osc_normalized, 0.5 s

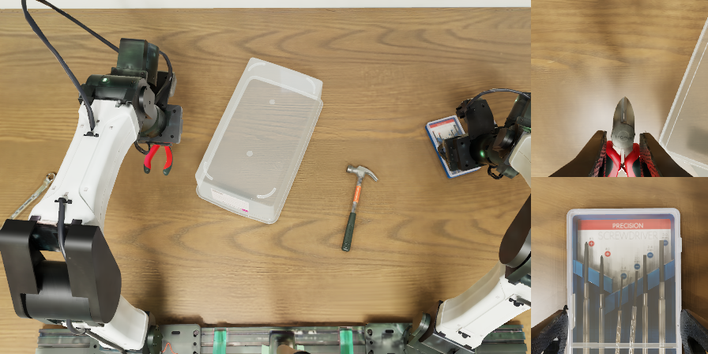R 392 -378 27, 43 13 -89, 29 -96 0, 69. L 377 223 136, 25 -2 -97, -9 -100 0, 22. Camera 26 35 898, 32 -1 -95, -1 -100 0

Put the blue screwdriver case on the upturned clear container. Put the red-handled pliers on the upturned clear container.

[0.000, 0.000, 0.000, 0.000, 0.000, 0.000, -0.39, -0.087, -0.388, 0.098, -0.012, -0.001, -0.163, 0.66]
